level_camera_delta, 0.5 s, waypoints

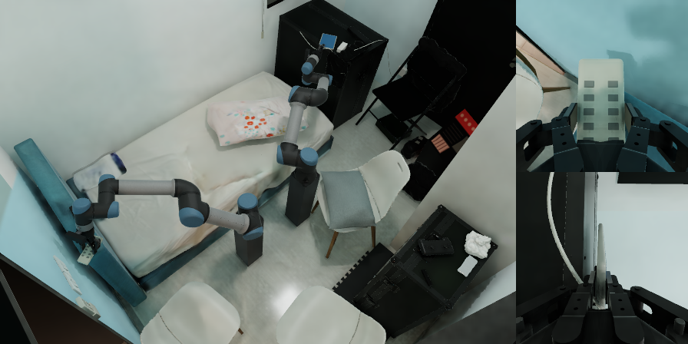R 503 1907 2392, 49 0 87, 0 -100 0, 9. L -817 1792 724, -13 93 -36, -94 0 33, 52. Camera 2775, 1 83 55, 100 -1 0

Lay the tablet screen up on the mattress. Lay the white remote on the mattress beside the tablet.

R366466424489492487491 L519461593487503485460
